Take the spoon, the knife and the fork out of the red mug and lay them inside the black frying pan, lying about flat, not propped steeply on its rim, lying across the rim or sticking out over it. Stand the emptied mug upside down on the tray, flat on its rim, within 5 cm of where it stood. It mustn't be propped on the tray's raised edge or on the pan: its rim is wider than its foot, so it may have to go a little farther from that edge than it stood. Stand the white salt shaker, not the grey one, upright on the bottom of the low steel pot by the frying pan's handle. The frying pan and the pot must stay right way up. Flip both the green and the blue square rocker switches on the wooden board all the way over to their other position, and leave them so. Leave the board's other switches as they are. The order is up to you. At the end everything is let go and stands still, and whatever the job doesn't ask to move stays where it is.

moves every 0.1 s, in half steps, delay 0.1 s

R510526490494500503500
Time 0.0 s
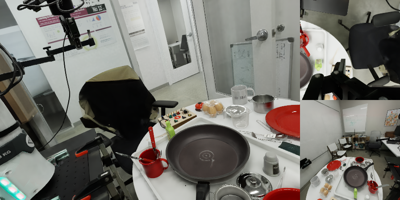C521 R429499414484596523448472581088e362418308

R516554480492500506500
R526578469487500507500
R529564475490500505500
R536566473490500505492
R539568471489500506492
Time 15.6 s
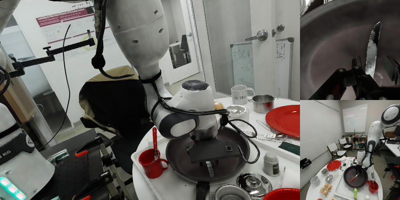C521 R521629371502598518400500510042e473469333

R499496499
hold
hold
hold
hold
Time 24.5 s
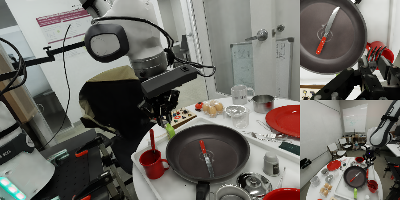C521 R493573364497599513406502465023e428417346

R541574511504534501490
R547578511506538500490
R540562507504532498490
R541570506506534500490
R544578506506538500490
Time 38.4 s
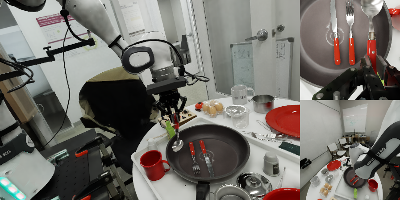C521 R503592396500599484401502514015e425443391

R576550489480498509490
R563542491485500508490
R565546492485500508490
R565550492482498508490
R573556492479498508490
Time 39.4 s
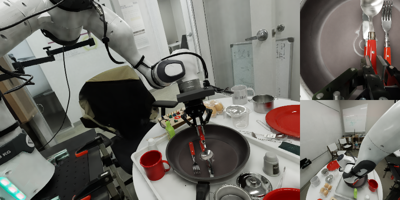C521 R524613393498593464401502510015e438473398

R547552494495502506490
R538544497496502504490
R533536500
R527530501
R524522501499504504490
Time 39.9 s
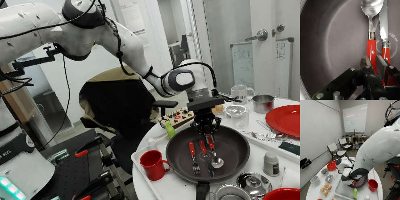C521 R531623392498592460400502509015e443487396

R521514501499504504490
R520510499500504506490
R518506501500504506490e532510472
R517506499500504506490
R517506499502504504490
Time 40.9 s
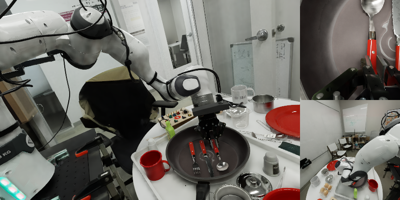C521 R534630392498591458400502509015e447495393

R508492500
R507492498
R504492498
R499492501
R494492503
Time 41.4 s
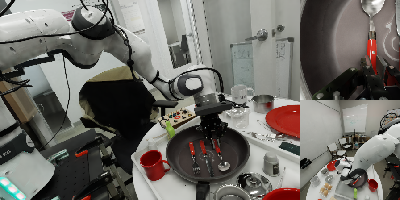C521 R536630391496591459401501510016e449495391

R493492504
R492492503
R494494500
R494494497
R496496496
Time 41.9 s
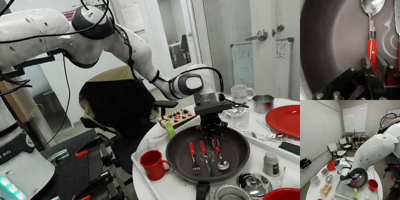C521 R535630392496592460401500510016e449495391

R496496496
R497498494
R496498496
R497498497
hold
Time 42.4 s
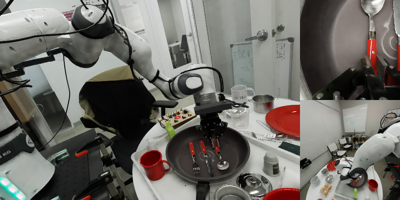C521 R535629392495591460401499511016e449494391

hold
hold
hold
R504500498
R504500498
R504500498
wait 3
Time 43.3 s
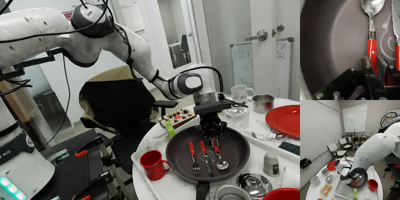C521 R535629392495591459401500511015e449494391

hold
R501502501500500500526
R500502500500500500526
R501502499500500500526
R501502499500500500516
R500502500500500500507
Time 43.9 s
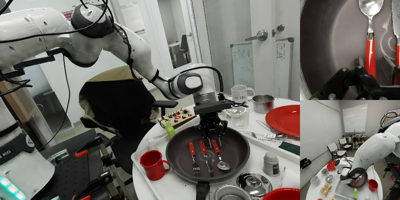C521 R535629392495591459401500511038e449494391

hold
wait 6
R489458498503508497500
R476414494507514496500
R437388488514528494508
R398376483521538492508
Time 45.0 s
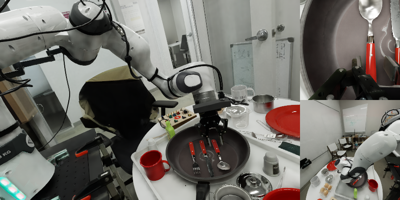C521 R535625391497591460401502513043e447489392

R374390486522540494512
R364410487521538495506
R368426491520534497500e444352489
R398446495517526497500e461388483
R403458507518526495504
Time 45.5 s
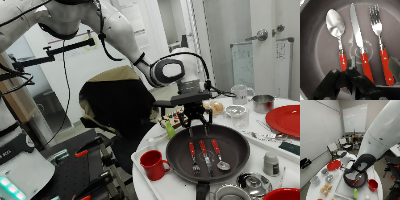C521 R518609389495595469406506534056e438466395

R404464520521530495500
R399466529522532494500
R422470525518524495500
R422474531515524495505
R421478538517526494505
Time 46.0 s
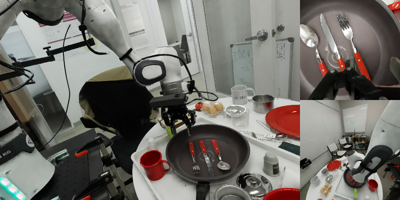C521 R503606391494597478413505548061e432454394

R412482544518530492500
R426484538517524494500
R425484539515524495505
R423482541517528494505
R421482543518530492500
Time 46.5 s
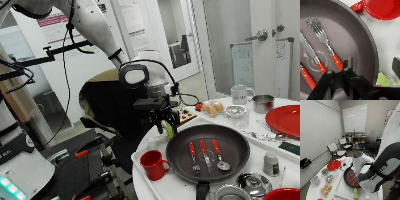C521 R489605398495599486421505561068e426448394

R433482536517524494500
R439482533513522495500
R449482528513520495500
R457482525511518497500e495472482
R462484522510516495500
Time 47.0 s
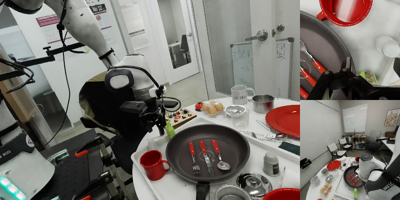C521 R477605404498600494429503571070e423444393

R470484521508514497500
R476484516508512497500
R481484515508510500500
R483484515508510500500
R485486513507510498500
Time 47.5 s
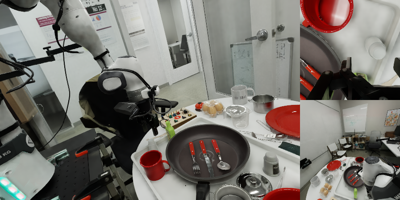C521 R471605407499600496433502574070e421443392

R485486513507510498500
R488486510507508498500
R493486507507506498500
R497486506506506500500
R502486504506504500500
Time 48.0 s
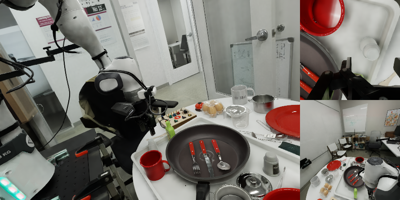C521 R469605409500600498435502576070e420442392

R503486503506504500500
R503486503506504500500
R503488503
R501492501
R500496500
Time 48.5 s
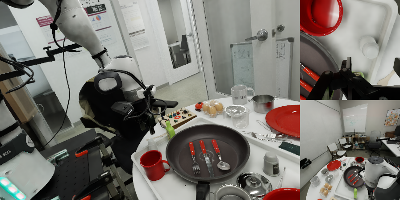C521 R469604409500600499438501578070e421441391

R499500501
R497502500
hold
hold
hold
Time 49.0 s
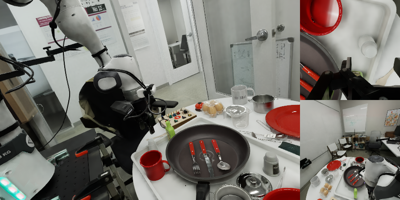C521 R469603409500600500437500578070e422441390

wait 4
R499530504500500500495
R497560509500500500495
R497588509
R506608508
R513606507
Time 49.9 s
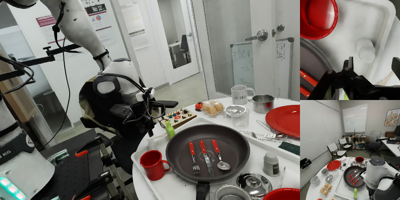C521 R466608410500600501436500577065e424444392

R516598507
R516574509
R515554514
R513534515500502500460
R512522514501502499460
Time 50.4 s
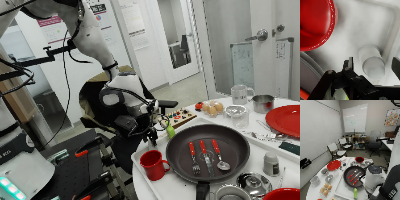C521 R467620409500600499436500577063e431455395

R509516511501502499460e511516502
R507514510500502500460
R506514508501502501460
R506516505501502501463
R506516505501502501464
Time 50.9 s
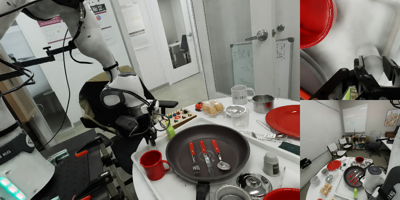C521 R467621410500600500436500577036e432456395

R504516504501502501464
R503516503
R501516501
R500516503
R499516501
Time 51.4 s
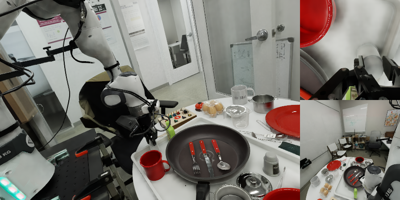C521 R468621410500600501437500578036e432455394

R503466497
R505418494
R507370487
R499330480
R481356482
R477362451499500507490
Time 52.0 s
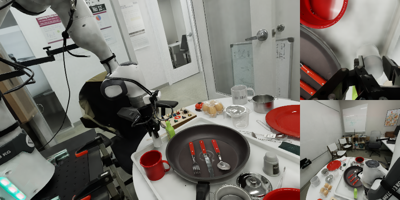C521 R474608410503600500437502577036e426447393

R482372420499502507490
R494398395497502509490
R495420391500502508490
R495438394502502510490
R488456420502498510490
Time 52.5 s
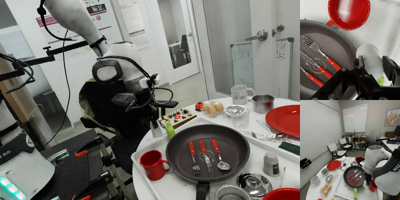C521 R478591397504600499438503578036e420432383

R498468424502496510490
R506474426503496508490
R516478419503496508490
R512480432504496507490
R519484433504496507490e531480447
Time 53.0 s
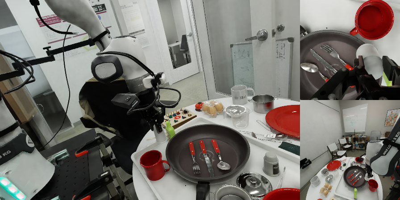C521 R483589382503600498438503578035e424429376

R523488434504496507490
R529492431504496507490
R524492448506498505490
R531498452506496505490
R537504455506496505490
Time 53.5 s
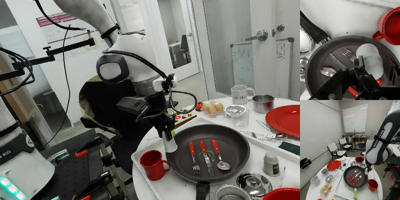C521 R490589368502600498438503579035e432429371

R546510448506496505490
R538512456503496506490
R542518452503496506490
R547520450503496506490
R552522445503496506490
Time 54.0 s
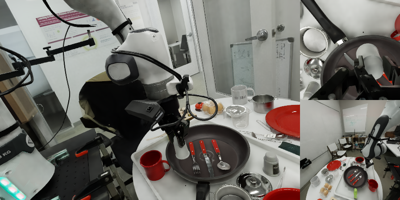C521 R499590358502600499438502579035e439431366

R545520455503496506490
R547520450502496504490
R551520449502496504490
R556522443502496504490
R547518453503496506490
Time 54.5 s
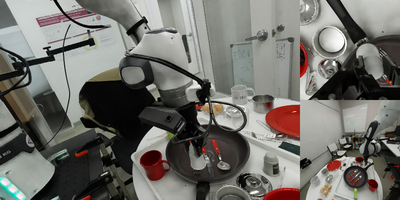C521 R509593347502600499438502579035e446435363

R548520449502496507490e543528469
R551524446502496507490
R556528440502496504490
R545524455
R536546465503496506490
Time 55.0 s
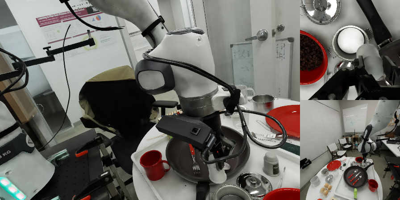C521 R519597335502600499438502579035e454441358

R528566477503496506490
R525580482503496506490
R519570488
R515566492
R513558501
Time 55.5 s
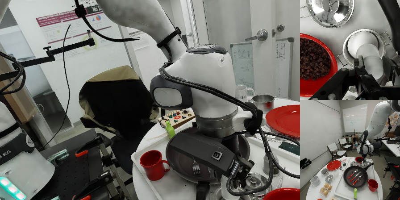C521 R523608330500600499438500578035e462451355

R511550505
R511542505
R510534504
R510528501
R510522501
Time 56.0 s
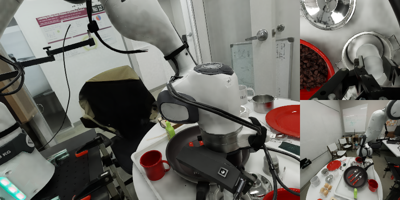C521 R523617330498600500437499578035e466458354

R510520501
R509518503
R509518503
R507514501
R506510503
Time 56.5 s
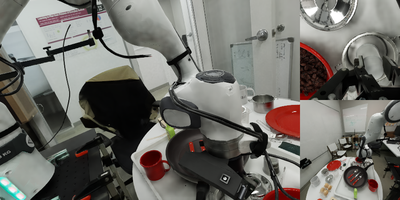C521 R524620330499600500437499578035e467461353

R504510501
R503510503
R503510503
R503510503
R501510501
R501510501
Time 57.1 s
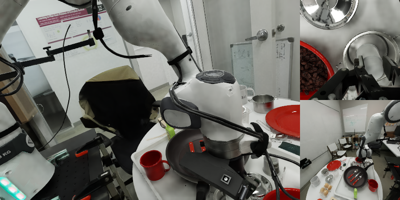C521 R524620330499600500437500578035e467461353

R500510503
R500510503
R499510501
R499510501
R499510501
R499510501
R499510501500500500522
R499510501500500500522
R499510501500500500522
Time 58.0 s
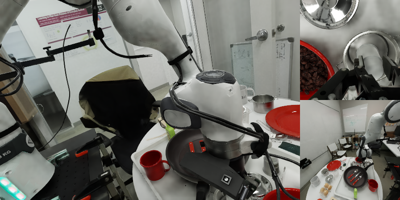C521 R525620330500600500437499578039e468462353

R500506500500500500515
R503498500499500499505
R506490500
R504488501
R501488501
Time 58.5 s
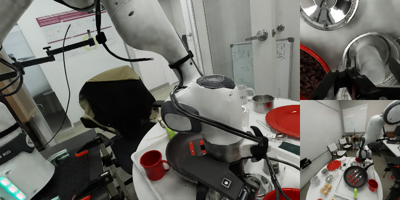C521 R525623330500600500437500578058e468464353

R499490501
R496490502
R496490502
R496490502
R494446500500486503500
R492400500499472504500
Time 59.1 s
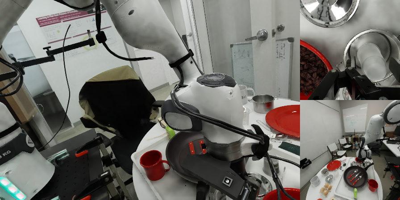C521 R526622330501600500437501578058e467462353

R482368508500458506500
R471350519502452510500
R453380533502448513500
R439416541502446513500
R428456548499446513495
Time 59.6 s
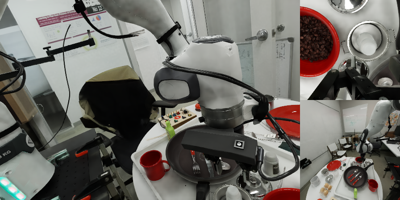C521 R526601332500600499419501559058e460448355

R422482551496444513495
R424492552496444513495
R428494556496444510500
R434492556497444509500
R439488556497444506500e472470504
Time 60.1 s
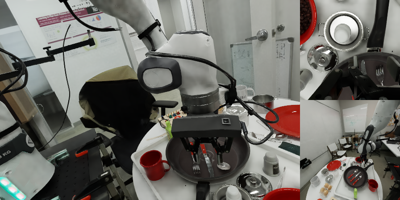C521 R515598343494600498404495528050e453440358

R439488556497444506500
R439488556499444504500
R439490556499444504494
R438492557499444504494
R439496556497444506493
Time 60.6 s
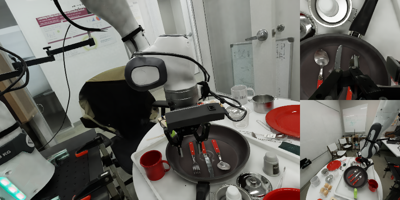C521 R504597355492600495401492494047e449437360

R441498557496444504500
R444500554497444503500
R446500551499444504500
R448502550499444504500
R449502548499444504500
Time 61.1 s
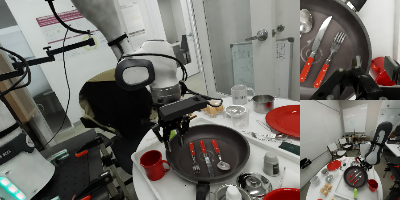C521 R494598366491599492409488460042e444435365

R449504548499444504500
R446504551497444506500
R446506554497444506494
R448508555497444503494
R452510551497448503494
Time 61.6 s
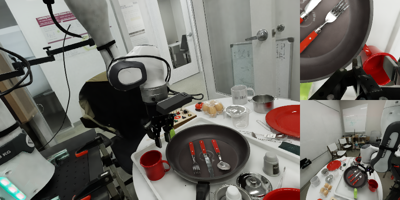C521 R484599377491599488429485432038e441435369

R456510544497452503500
R463510534497460503500
R478510518499472501500e500504506
R485510513499478501500e503504503
R488510510499480501500
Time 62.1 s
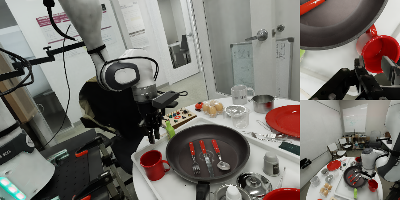C521 R476600386492599486448484416034e437435374

R488510510499482501500
R486510512499482501500
R486512512499482501500
R486512512497482500500
R486512512497484500500
